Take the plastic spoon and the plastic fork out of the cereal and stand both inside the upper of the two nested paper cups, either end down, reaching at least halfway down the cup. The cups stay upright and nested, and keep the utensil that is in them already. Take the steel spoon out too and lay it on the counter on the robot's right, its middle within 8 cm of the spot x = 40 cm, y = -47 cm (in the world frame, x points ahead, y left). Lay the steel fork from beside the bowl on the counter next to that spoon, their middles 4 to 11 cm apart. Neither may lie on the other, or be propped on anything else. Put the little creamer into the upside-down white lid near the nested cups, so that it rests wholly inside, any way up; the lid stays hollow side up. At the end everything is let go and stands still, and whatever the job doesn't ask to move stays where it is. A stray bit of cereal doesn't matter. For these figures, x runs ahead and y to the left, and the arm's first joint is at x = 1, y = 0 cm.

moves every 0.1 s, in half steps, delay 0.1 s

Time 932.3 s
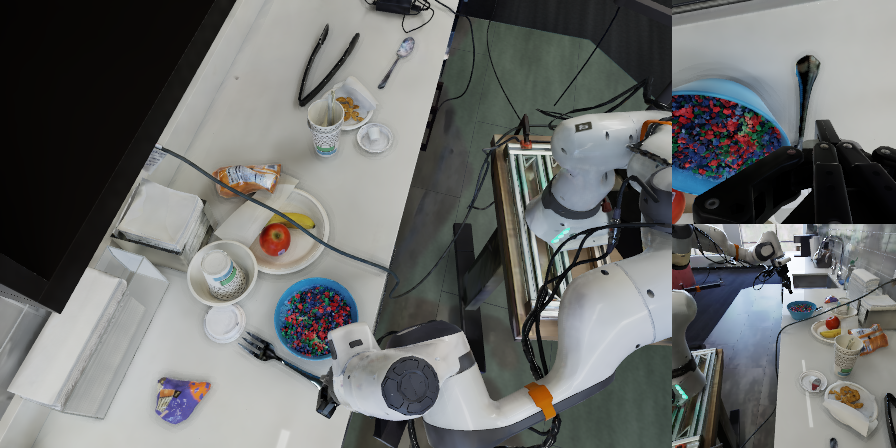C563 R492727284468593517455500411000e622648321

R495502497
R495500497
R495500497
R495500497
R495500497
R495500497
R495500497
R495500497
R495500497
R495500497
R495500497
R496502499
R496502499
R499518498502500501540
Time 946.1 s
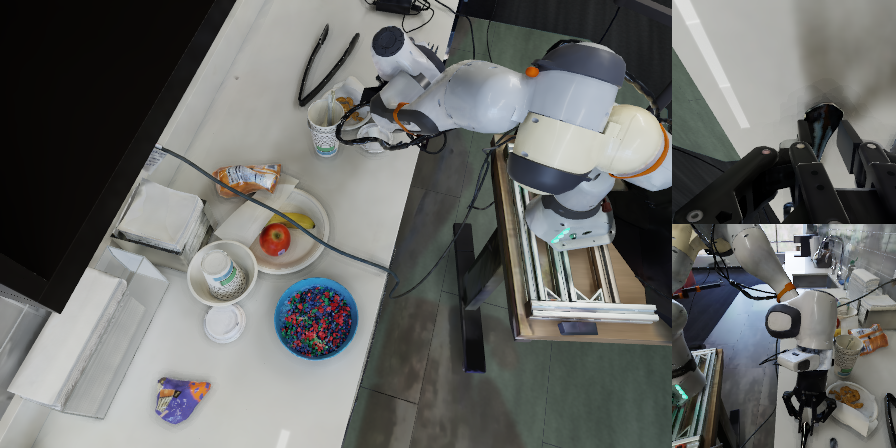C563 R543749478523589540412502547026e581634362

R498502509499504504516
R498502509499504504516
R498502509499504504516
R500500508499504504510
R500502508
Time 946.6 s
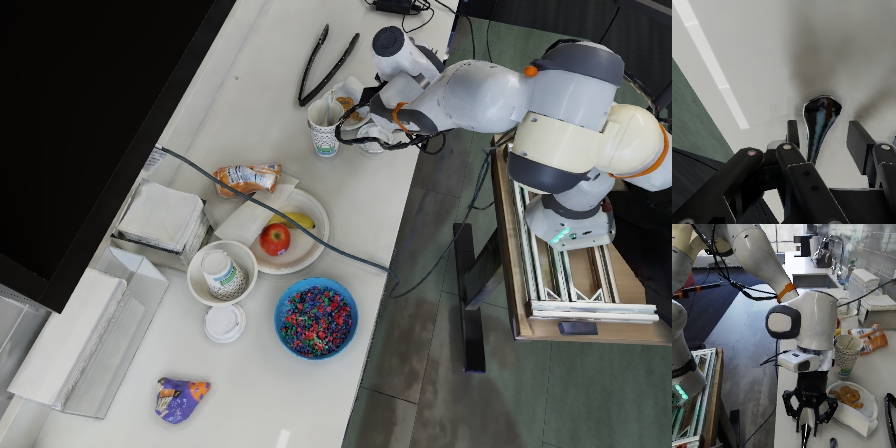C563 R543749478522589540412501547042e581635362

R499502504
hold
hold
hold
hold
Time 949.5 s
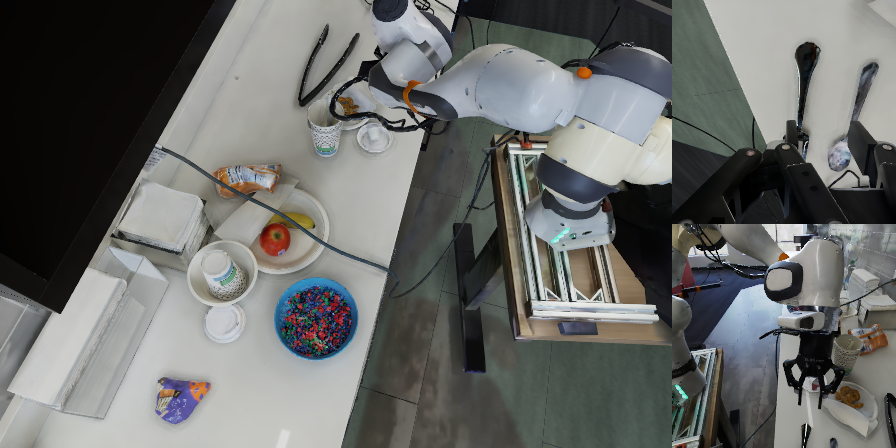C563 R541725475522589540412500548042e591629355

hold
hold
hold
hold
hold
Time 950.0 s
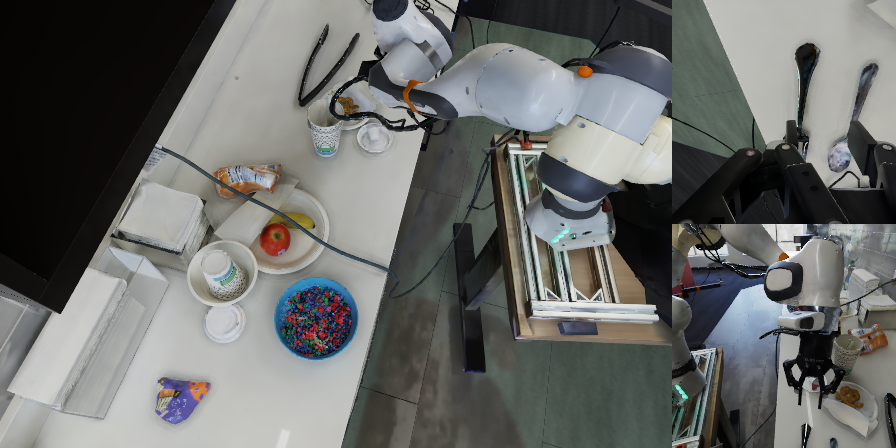C563 R541725475521589540412500548042e591629355

hold
hold
hold
hold
hold
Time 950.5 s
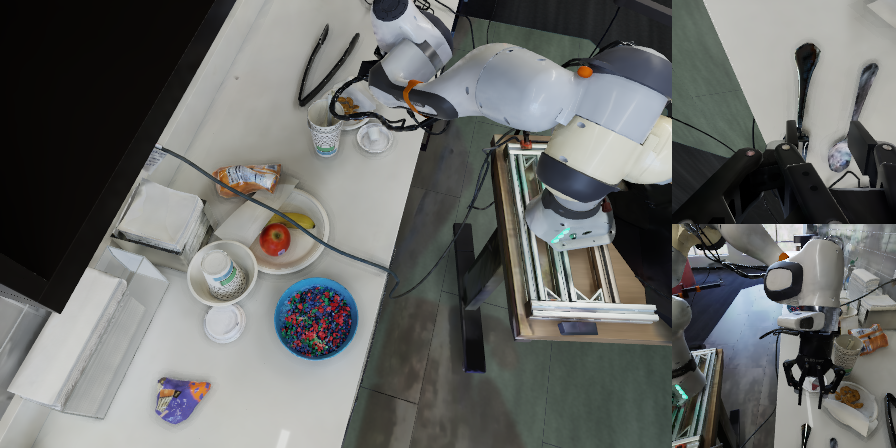C563 R541725475521589540412500548042e591629355

hold
hold
hold
hold
hold
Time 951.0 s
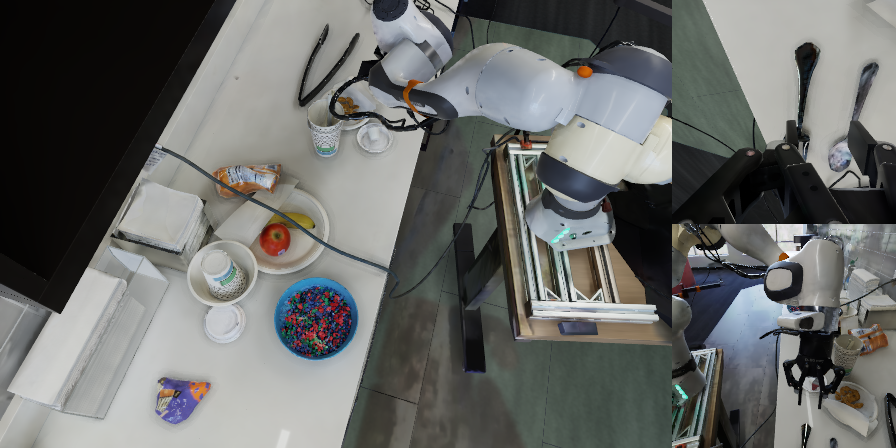C563 R541725475522589540412500548042e591629355

done
